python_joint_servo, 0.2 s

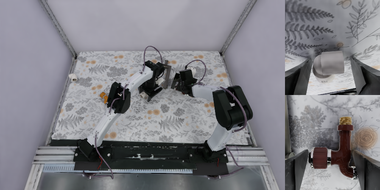R joints 15 104 55 1 16 27, 420 -209 26, 69 -6 -72, -24 -96 -14, 85. L joints -39 153 143 -83 -1 8, 363 21 12, -4 4 -100, -74 -68 0, 72. Camera -108 17 853, 49 2 -87, 1 -100 -2
right.servo_j([0.265, 1.813, 0.953, 0.023, 0.273, 0.479])
right.gripper.move(0.085)
left.servo_j([-0.678, 2.677, 2.502, -1.452, -0.023, 0.139])
left.gripper.move(0.072)

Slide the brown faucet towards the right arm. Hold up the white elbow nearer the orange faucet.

right.servo_j([0.265, 1.813, 0.953, 0.023, 0.275, 0.481])
left.servo_j([-0.668, 2.662, 2.517, -1.446, -0.019, 0.125])
